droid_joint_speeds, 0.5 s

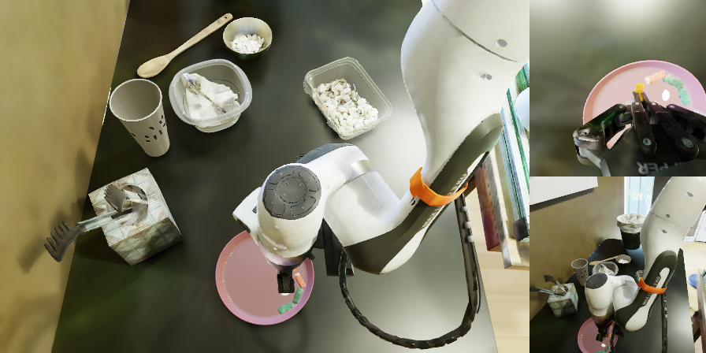R joints 30 47 2 -107 -4 154 28, 521 331 20, -1 0 -100, -11 99 0, 7. Camera 537 537 817, 4 -45 -89, -100 -8 0

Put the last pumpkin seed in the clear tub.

[0.00, -0.04, 0.01, -0.01, 0.00, -0.03, 0.00, 0.78]
